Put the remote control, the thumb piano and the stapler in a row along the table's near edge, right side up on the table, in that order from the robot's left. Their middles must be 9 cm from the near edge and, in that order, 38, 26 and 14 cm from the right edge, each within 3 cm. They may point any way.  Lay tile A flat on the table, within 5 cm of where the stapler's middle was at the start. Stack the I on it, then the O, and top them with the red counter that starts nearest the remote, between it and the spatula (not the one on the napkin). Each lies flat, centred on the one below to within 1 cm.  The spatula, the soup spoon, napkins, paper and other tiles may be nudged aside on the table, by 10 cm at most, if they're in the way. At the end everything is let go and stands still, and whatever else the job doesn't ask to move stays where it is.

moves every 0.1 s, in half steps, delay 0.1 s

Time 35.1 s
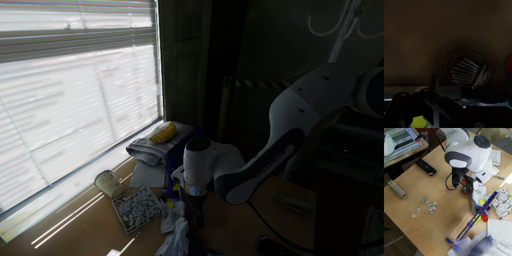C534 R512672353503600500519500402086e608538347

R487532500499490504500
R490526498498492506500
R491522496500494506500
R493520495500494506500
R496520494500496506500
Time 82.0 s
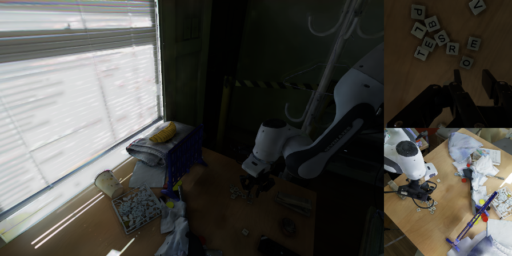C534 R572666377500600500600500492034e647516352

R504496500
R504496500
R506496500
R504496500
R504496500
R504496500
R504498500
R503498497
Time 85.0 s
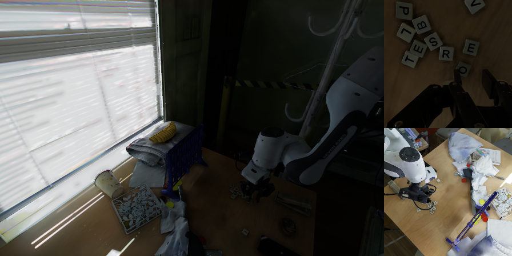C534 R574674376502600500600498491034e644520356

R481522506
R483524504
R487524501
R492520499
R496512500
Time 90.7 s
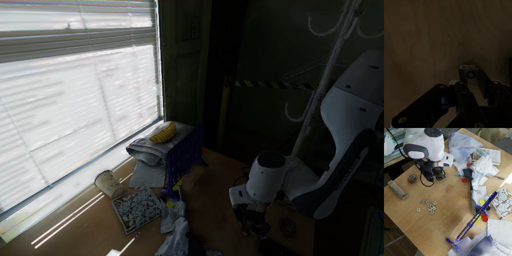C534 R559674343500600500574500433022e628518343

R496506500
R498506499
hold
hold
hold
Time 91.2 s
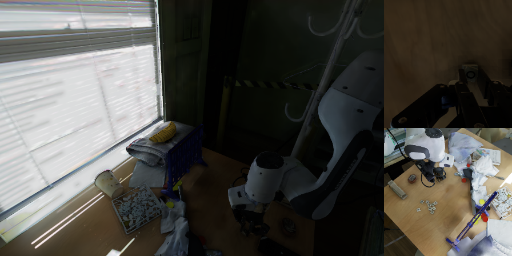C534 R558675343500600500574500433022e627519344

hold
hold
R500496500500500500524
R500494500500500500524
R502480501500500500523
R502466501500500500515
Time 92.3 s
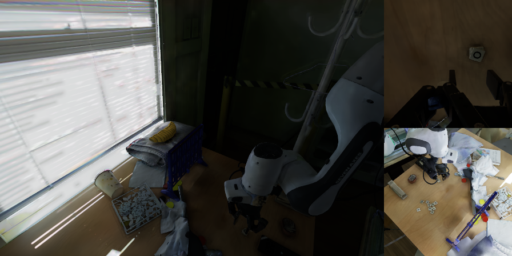C534 R551664343498600500574502432045e630516341

R434472488498496493500
R425488484496498492500
R420500480494498493500
R417508477494500493500
R422514481494502493500
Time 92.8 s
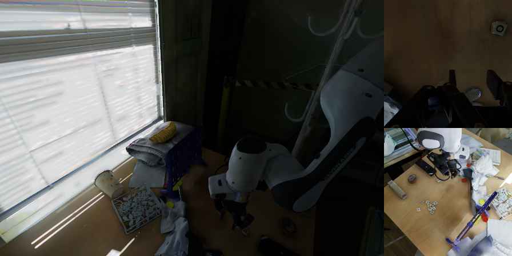C534 R538659341498600503575503434045e627517340

R430514487496502494500
R441512491496502494500
R459510495498502495500
R468510499
R475512499
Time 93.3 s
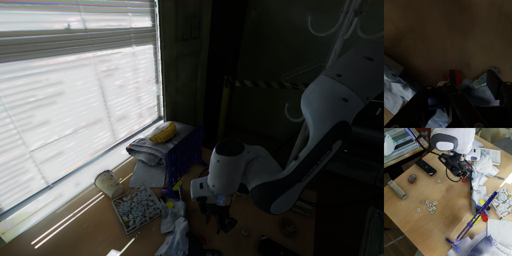C534 R526661338498600501575502434045e620523342

R478510500
R480510501
R483510500
R483510500
R483508500
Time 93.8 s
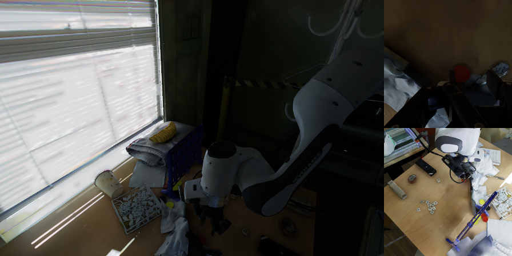C534 R522663338499600500575501433045e617526343

R487506501
R493504502
R497502503
hold
R503498503
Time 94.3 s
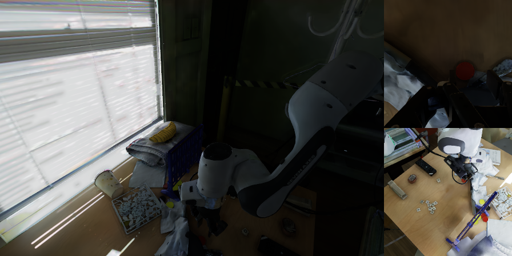C534 R520664338499600500575501433045e615528344

R503498503
hold
hold
hold
hold
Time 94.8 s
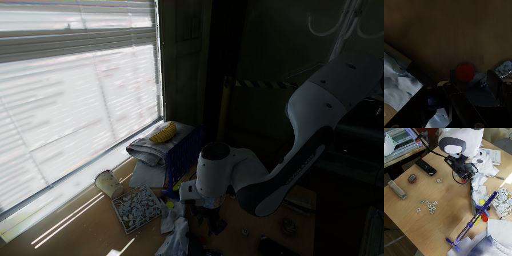C534 R520664338500600501575500433045e615528343

hold
R499506497
R499510497
R498516499
R496520500
R496534500
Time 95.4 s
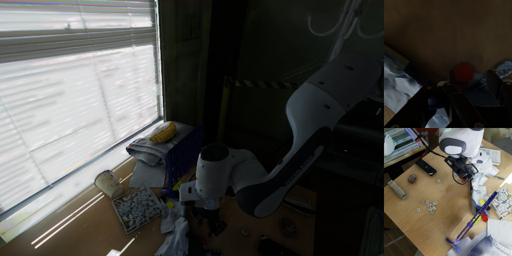C534 R520665338501600500575499433045e614529344

R495544502
R494538500
R490538498
R487534500498500506500
R485526499498500506500
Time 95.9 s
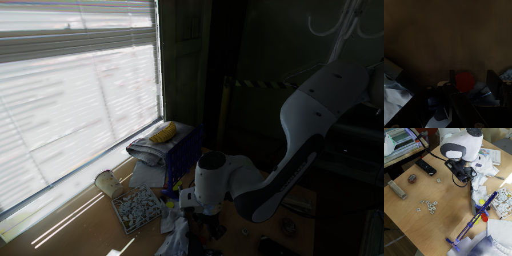C534 R521672338503600501575498434045e611533345

R484522498500500506500
R482520496499500508500
R482514496499500508500
R483510494500500506500
R481508493500500506500
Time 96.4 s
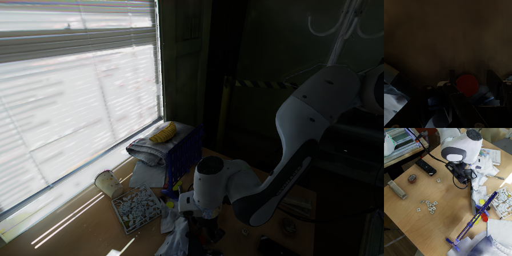C534 R521676337503600500575498434045e609536346

R482506491500500506500
R482506491500500506500
R484504492500500506500
R485504494500502506500
R489504496500502506500
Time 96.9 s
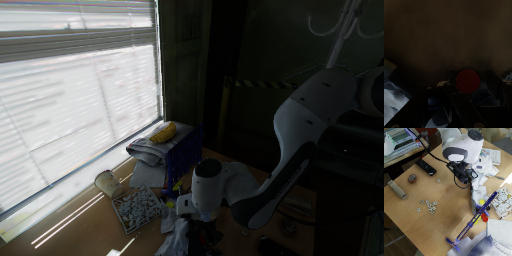C534 R519677336503600500575498434045e608537345

R491504496
R492504499
R492502499
R492502499500500506500
R492500499500500506500
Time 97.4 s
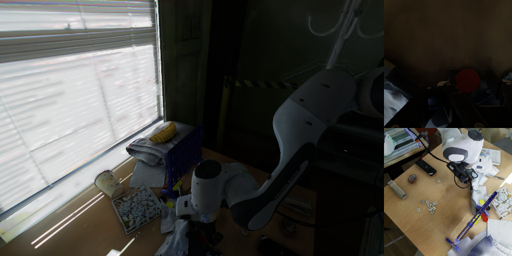C534 R519677335503600500575498434045e608537345

R494500500
hold
hold
hold
R505500498
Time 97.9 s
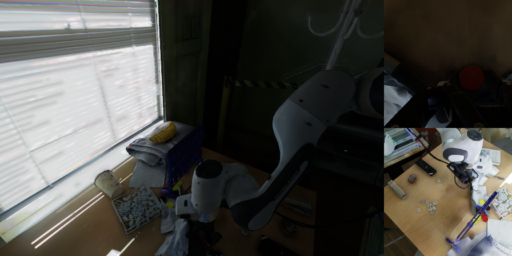C534 R517677336500600500575500434045e608537345

R505500498
R505500498
R505500498500500500460
R505500498500500500460
R504500500500500500460
R501502503500500500468
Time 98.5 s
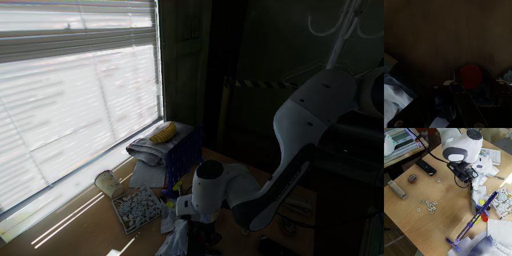C534 R518677335500600500575500434030e608537345

R504504501500500500470
R504504501500500500470
R504504501500500500470
R504504501
R504504501
R504504501
R504504501
R509488510
R515470516
R540444530
R564418541
R587416535
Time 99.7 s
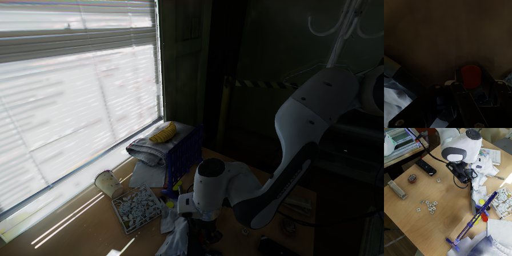C534 R519675337500600501574501433030e610535345

R602424524
R611438512
R616452503
R616458499
R609462500
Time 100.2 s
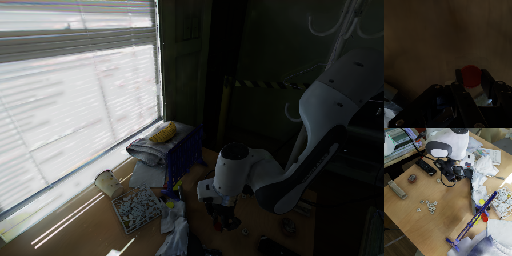C534 R535667343499600501574501433030e622523345

R608466502
R606468503
R587472501
R576488503
R561500502
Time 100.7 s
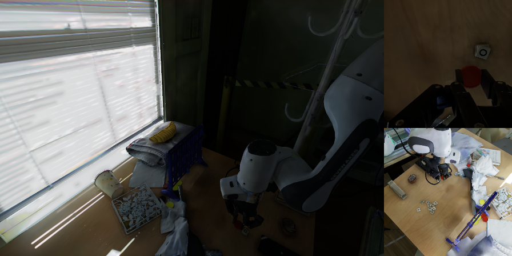C534 R553665344500600500574500433030e631515341

R549508499
R531514503
R519518507
R508518507
R499518502
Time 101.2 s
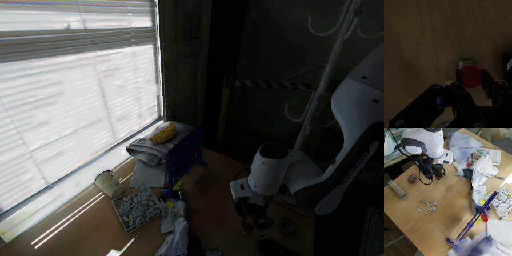C534 R559668344500600500574500433030e633514340

R494514498
R493514497
R492516499
R489516500
R489516502
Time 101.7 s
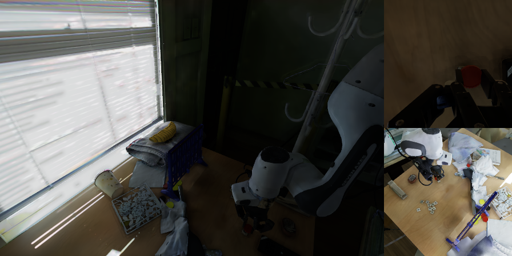C534 R561671344500600500575500434030e631515341

R487512501
R484508503
R483504504
R483502506
R483500506
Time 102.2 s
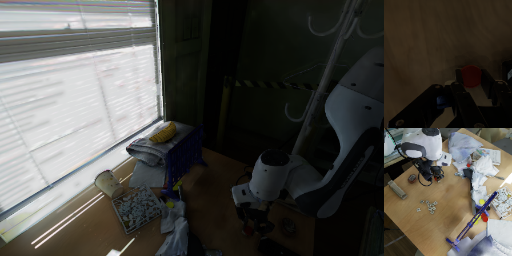C534 R561673343500600500575500433030e630516342

R483500506
R486500503
R492502504
hold
hold
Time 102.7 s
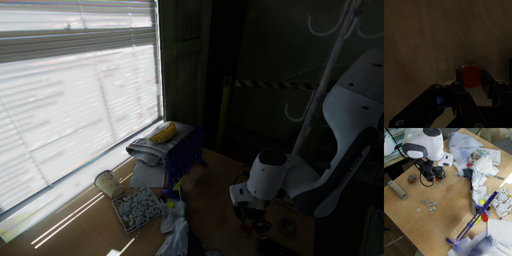C534 R559673344499600500575501434030e630517343

R504500501
R504498501
R504498501
R504498501
hold
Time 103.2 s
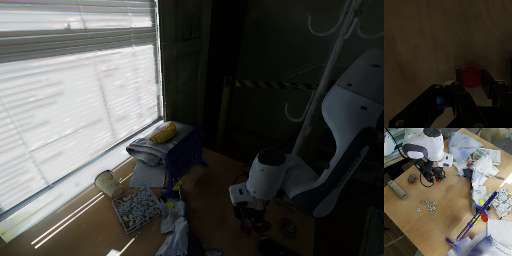C534 R559673344500600500575500434030e629517343

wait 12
R501500498
hold
R501504498
R503504499
R503506499
R502506501
R502506501
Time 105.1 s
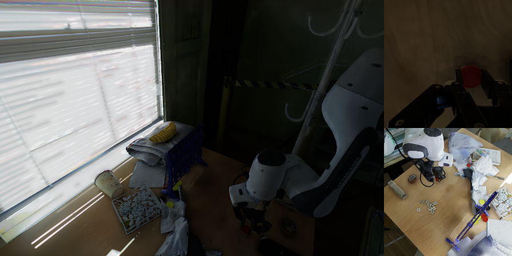C534 R559673344500600500575500434030e629517343

R502506501
R502506501
R502506501
R502506501
R502506501
R501504498
R501504498
R499504497
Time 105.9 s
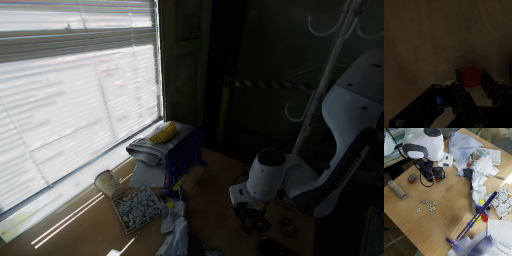C534 R559673344500600501575500434030e629517343

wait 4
R496498500
R496498500
R496498500
R496498500
R496498500
hold
hold
hold
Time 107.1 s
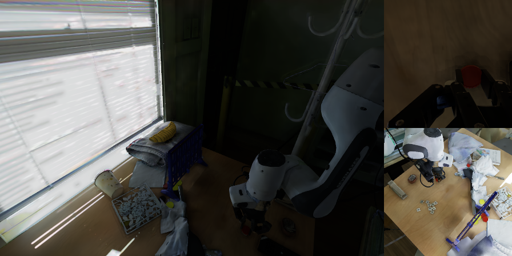C534 R559673344500600500575500434030e629518343

hold
R500498500498500499520
R500498500498500499520
R501484498498500499520
R503472499498500499513
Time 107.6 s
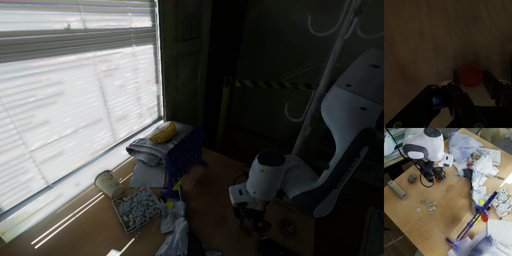C534 R559673344500600500575500434042e629517343

R503442499
R507416503
R517388506504498495500
R529370507505498493500
R538374506507498492500
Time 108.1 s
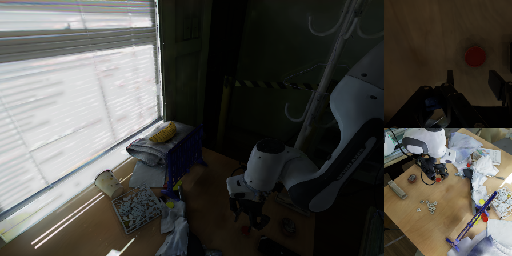C534 R554662343497600497574500433050e634513340

R547386507508496490500
R551428506511496489500
R549462506508496490500
R545490504505498491500
R540502502501498492500
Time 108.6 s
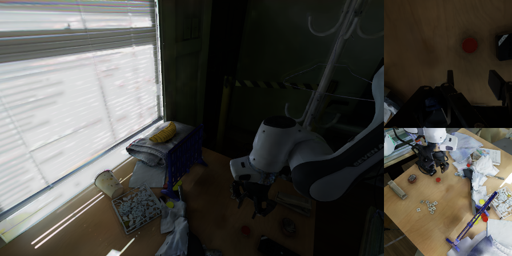C534 R554645344497600500575502433050e643504323

R533506502501500492500
R528504500498500493500
R522500500
R515498499
R508496501
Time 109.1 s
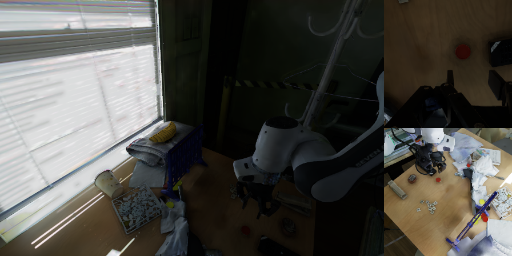C534 R559646344500600499575499433050e643503320

R504496500
R500498500
hold
hold
hold
